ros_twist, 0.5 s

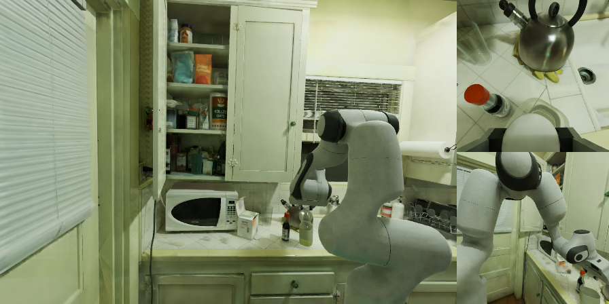R 512 -323 230, 38 -22 -90, -49 -87 0, 40. Camera -246 510 600, 91 -40 -6, -40 -92 4

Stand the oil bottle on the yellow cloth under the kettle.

twist: {linear: {x: 0.058, y: -0.069, z: -0.040}, angular: {x: 0.00, y: -0.01, z: -0.10}}
gripper: {position: 0.033}
